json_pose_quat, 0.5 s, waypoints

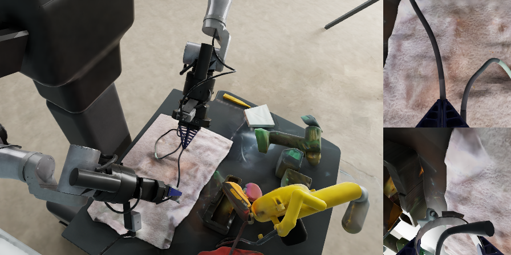R 298 -127 82, 53 41 -74, -82 4 -56, 52. L 258 27 89, 6 -68 -73, -100 -9 0, 4. Camera 494 -397 804, -27 55 -79, 90 44 0
{"right": {"position": [0.298, -0.127, 0.082], "rotation": [0.352, -0.690, 0.629, -0.063], "gripper": 0.052}, "left": {"position": [0.258, 0.027, 0.089], "rotation": [0.248, 0.686, -0.628, 0.270], "gripper": 0.004}}

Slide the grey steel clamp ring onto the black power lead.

{"right": {"position": [0.287, -0.070, 0.068], "rotation": [0.298, -0.774, 0.558, 0.008], "gripper": 0.011}, "left": {"position": [0.258, 0.018, 0.060], "rotation": [0.249, 0.687, -0.627, 0.270], "gripper": 0.000}}
